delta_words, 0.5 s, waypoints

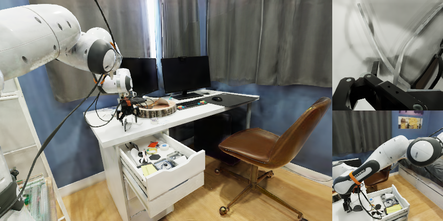R -260 360 982, 0 100 -3, -86 -1 -51, 83. Camera 369, -2 28 96, 100 6 0

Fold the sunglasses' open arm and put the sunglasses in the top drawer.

R right 1 down 1 away 2 tipaway 1
